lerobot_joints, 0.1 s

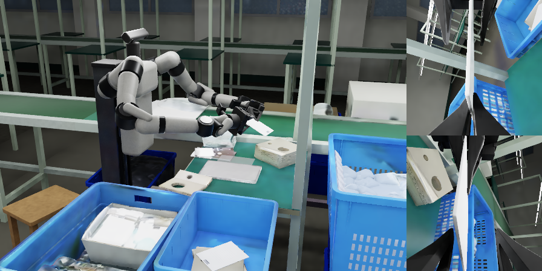R joints -36 50 -39 -102 -13 -29 -17, 525 -28 270, 42 88 -22, 40 4 92, 43. L joints -18 40 -18 -101 -15 -37 -32, 533 57 249, 42 -90 -15, -42 -4 -91, 1. Camera 934 -1643 812, -33 88 -34, 94 35 0
{"right_j1.pos": -35.7, "right_j2.pos": 50.5, "right_j3.pos": -39.0, "right_j4.pos": -102.4, "right_j5.pos": -13.2, "right_j6.pos": -29.0, "right_j7.pos": -17.5, "right_grip.pos": 48, "left_j1.pos": -18.3, "left_j2.pos": 40.0, "left_j3.pos": -18.0, "left_j4.pos": -101.3, "left_j5.pos": -14.8, "left_j6.pos": -37.1, "left_j7.pos": -32.1, "left_grip.pos": 2}

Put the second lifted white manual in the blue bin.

{"right_j1.pos": -35.9, "right_j2.pos": 50.5, "right_j3.pos": -39.4, "right_j4.pos": -102.6, "right_j5.pos": -13.0, "right_j6.pos": -28.5, "right_j7.pos": -18.1, "right_grip.pos": 49, "left_j1.pos": -18.5, "left_j2.pos": 40.0, "left_j3.pos": -17.7, "left_j4.pos": -101.6, "left_j5.pos": -15.1, "left_j6.pos": -36.9, "left_j7.pos": -31.5, "left_grip.pos": 0}
